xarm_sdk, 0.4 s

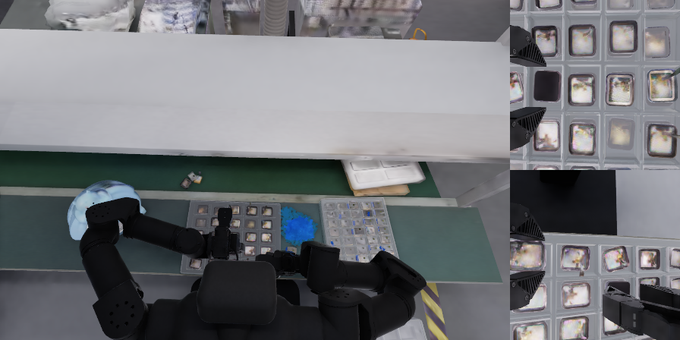R 166 -86 53, -1 38 -92, 100 0 -1, 39. L 225 50 55, 0 0 -100, -1 -100 0, 52. Camera 68 -34 1157, 41 0 -91, 3 -100 1
right.set_servo_cartesian([165.8, -86.3, 53.4, -179.4, -22.4, 89.7])
right.set_gripper_position(305)
left.set_servo_cartesian([225.2, 50.0, 55.4, 179.8, 0.0, -0.6])
left.set_gripper_position(410)

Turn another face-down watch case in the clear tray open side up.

right.set_servo_cartesian([171.4, -86.3, 54.1, -179.8, -21.8, 89.5])
right.set_gripper_position(223)
left.set_servo_cartesian([227.0, 51.8, 55.0, 180.1, 0.0, -0.4])
left.set_gripper_position(401)
